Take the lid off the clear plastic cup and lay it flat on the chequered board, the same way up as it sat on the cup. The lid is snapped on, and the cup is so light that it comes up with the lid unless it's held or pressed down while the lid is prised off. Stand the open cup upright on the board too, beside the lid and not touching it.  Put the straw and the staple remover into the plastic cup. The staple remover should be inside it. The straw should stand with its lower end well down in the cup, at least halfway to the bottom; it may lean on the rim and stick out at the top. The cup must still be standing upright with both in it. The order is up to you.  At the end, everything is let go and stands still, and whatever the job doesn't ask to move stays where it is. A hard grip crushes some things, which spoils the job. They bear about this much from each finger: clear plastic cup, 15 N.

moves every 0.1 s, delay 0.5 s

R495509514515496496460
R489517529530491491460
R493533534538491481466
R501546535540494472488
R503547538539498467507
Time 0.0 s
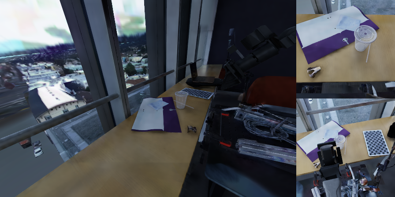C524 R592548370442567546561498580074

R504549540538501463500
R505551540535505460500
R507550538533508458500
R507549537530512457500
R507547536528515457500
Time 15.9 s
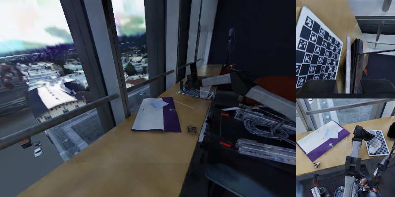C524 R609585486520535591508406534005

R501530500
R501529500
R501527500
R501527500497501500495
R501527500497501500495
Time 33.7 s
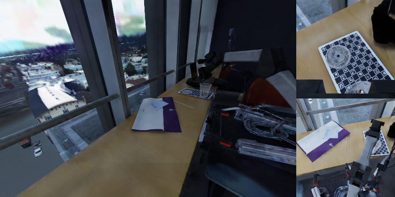C524 R608569460476570567594500534023

R453519470497493498500
R452531468495493497500
R452543467493493496500
R470533480495496497500
R488515494
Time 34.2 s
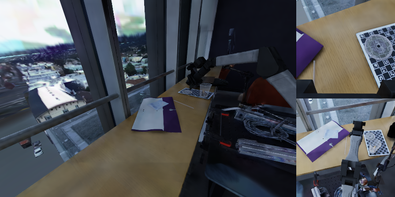C524 R583577444467575558587500549036

R499495505501503501500
R505489510502504502500
R505489511503504502500
R505489510502504502500
R505490510502503502500
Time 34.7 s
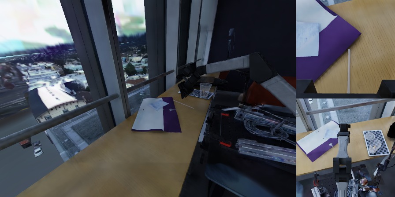C524 R565591430464581547579500561036

R503490508502503502500
R502495504
R500496501
R498496499
R498496499
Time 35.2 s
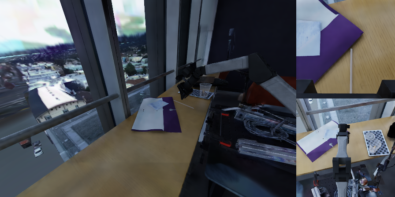C524 R565589432464580548581501559036

R498497499
R499497499
R499497499
R499497499
R499497499
R499497499
R499497499
R499497499
R500498500
R500498500
R500498500
R500498500
R500498500
R498509505
R496520510499500499500
R494530512
R494542512496500497500
R499551506494500495500
R502555503493500494500
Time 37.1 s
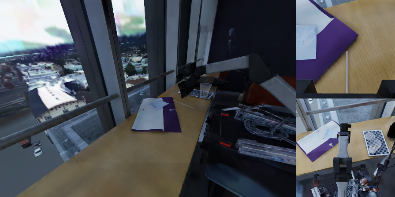C524 R566589433465579550582501557036

R502550503493500494500
R501543505494500495500
R502538504495500496500
R503538502495500496500
R504538501495500496500
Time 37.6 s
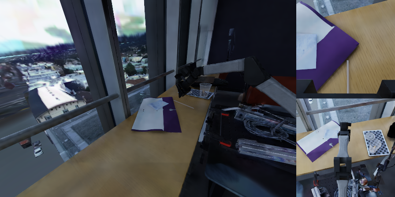C524 R563592437463578551582501557036

R504540502495500496500
R505541501494500495500
R505541501494500495500
R505539500494500495500
R506535500495500496500
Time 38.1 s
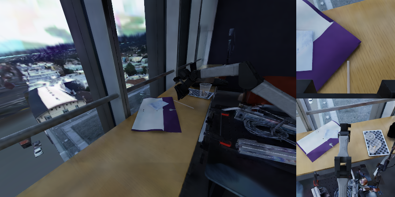C524 R561596439464578551582501557036

R506532499495500496500
R507532499495500496500
R507532499495500496500
R507533498495500496500
R507531497495500496500
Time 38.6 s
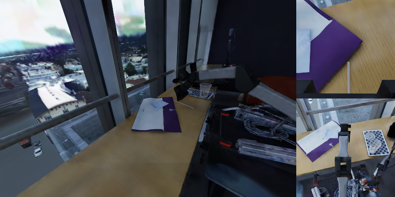C524 R560599440465579550582501557036

R506522498496500497500
R503510498
R503510499
R503509499
R503509499499500499464
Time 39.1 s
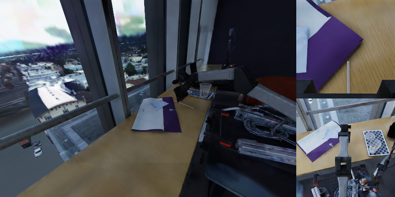C524 R561604440467581548582500557036

R503509499499500499464
R503510497499500499479
R503509496
R503510495
R503509495498499498500
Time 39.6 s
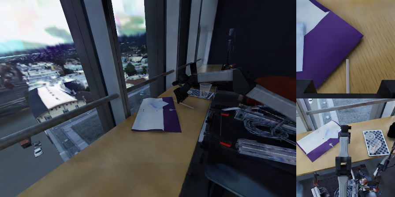C524 R561604440467581548582500557021

R503510495498500498497
R503509495498500498497
R505489497501500500497
R508468499505501502497
R515446503509503505497
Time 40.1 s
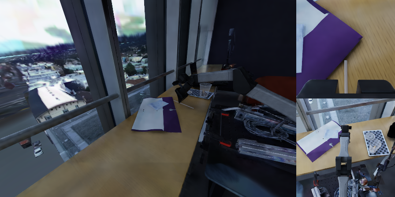C524 R561604441466581548582501557003

R522425508513504507497
R525402515518506510497
R523381521523507513497
R522370521527507515497
R521371517527507515497
R525381513526507513497
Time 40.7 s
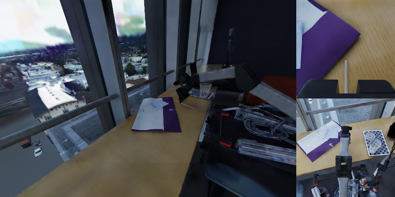C524 R566604439466580549583501555003

R527391511525507512497
R536405514524508512497
R543414516524508512497
R554429520524509511497
R561441522523509510497
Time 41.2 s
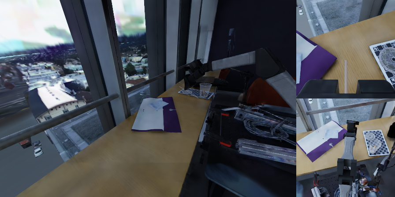C524 R575571449461559571588501547003

R564451521523509508497
R563455521523508508497
R561455518525506506497
R559452517526505505497
R536457506518502503497
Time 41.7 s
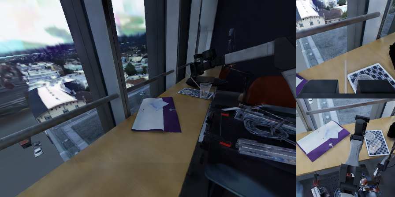C524 R594551462466531589594502535003

R513466496510499501497
R495472491506497501497
R487471489506496501497
R488470490507497501497
R489469490507497501497
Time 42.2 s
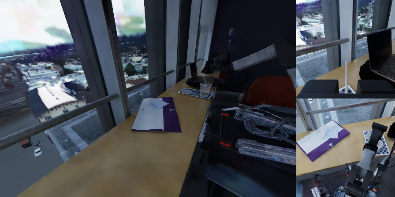C524 R623546475479503598598502521003

R490471490506497501497
R492472491505498501497
R497474494505499501497
R500484497503500501497
R501496500
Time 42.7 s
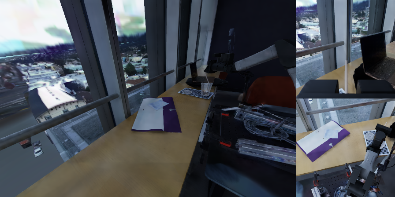C524 R623546475478502598598501522003

R501504501
R501504502
R500504502
R500504502
R501504502
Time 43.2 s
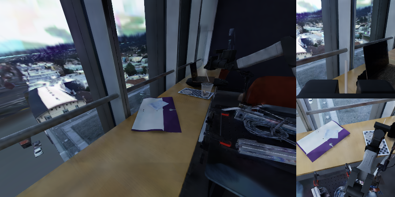C524 R621538473476497597597501524003

R500504502
R500504501
R500504501
R500503501
R500503501
R500503501
R500503501
R500503501
R500503501
R504517505
R507530508500501500497
R508536508
R508551507496502499497
R510554506496502499497
R511545504496502499497
R511542503496502499497
R511535502498502499497
R511532502
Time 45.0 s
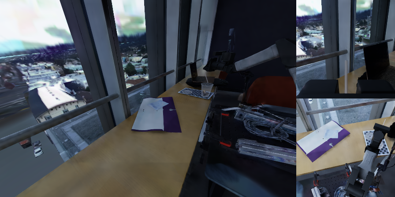C524 R621543475476494597597501524003

R510532501497502499497
R510530501497502499497
R511526500497502499497
R510524500
R510523500
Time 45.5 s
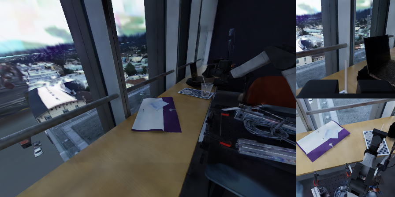C524 R621555476476494597597501524003

R510522500
R510524500
R510522500
R510519500
R510516499
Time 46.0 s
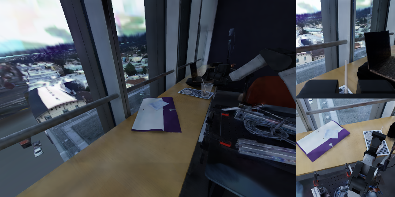C524 R621560476476495597597501524003

R510513499
R510513499
R510513499
R509511500
R506508500
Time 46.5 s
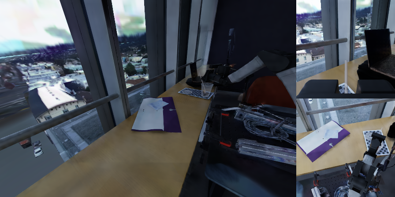C524 R621563476476496597597501524003

R502503500
hold
hold
hold
R499500500501500500521
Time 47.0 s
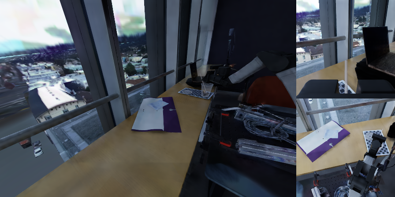C524 R624567476478498597597501522003

R499500500501500500521
R499502500500500500518
R499503500
R502496488497499499500
R504489477495499499500
R506477471492500498520
R507460471492500498520
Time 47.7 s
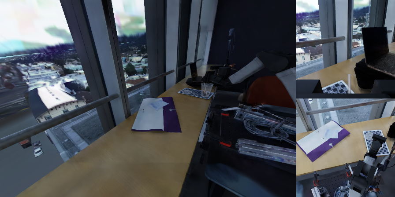C524 R624566476478497597598501522025

R507452474491500498509
R506449475491500498500
R505445477491500498500
R505440482492500498500
R504433485494500498500
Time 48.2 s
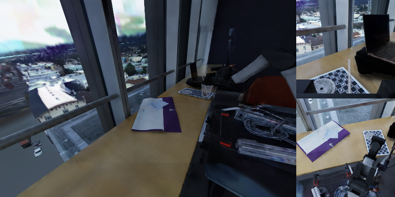C524 R625572468477514596597501523047

R504430486495500499500
R504431484494500499500
R504434482494500499500
R503441491
R501449500507501502500
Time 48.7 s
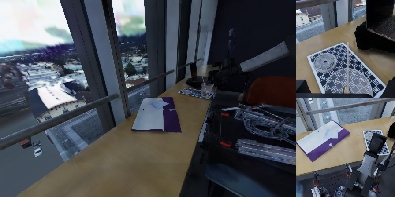C524 R628570455480547586597501523045

R500458502508501502500
R501463500507501502500
R500463501508500502500
R500464501508500502500
R500467501508500502500
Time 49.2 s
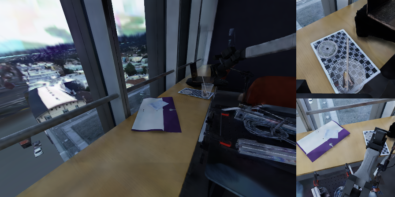C524 R630560449482562576597501522045

R500474500506500501500
R500487500503500501500
hold
R500506500
R500507500
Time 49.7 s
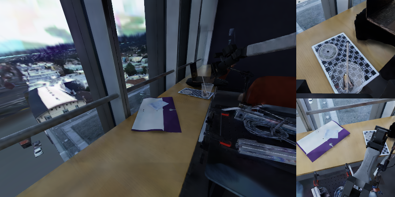C524 R630554449481559579597501522045

R501507500
R500507500
R500507500
R501507500
R501506500
R500506500
R501506500
R501506500
R501506500
R500506500
R500506500
R500506500
R500506500
R500505500
R500503500
R499502500
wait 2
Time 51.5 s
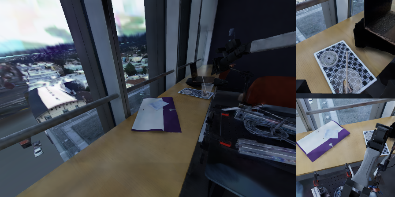C524 R630550449481556581597501522045

hold
hold
hold
hold
hold
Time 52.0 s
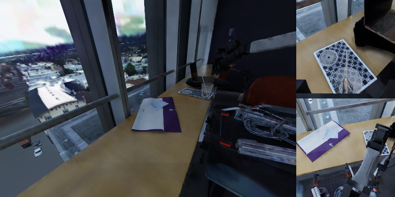C524 R630550449481556580597501522045

hold
hold
hold
hold
hold
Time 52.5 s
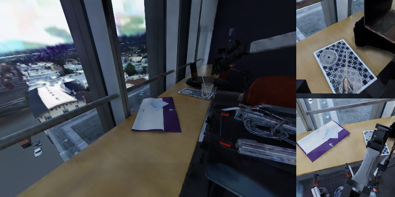C524 R630550449481556580597501522045

hold
hold
hold
hold
hold
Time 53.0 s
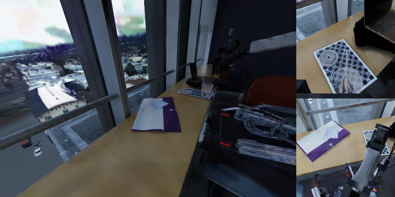C524 R630550449481556580597501522045

done
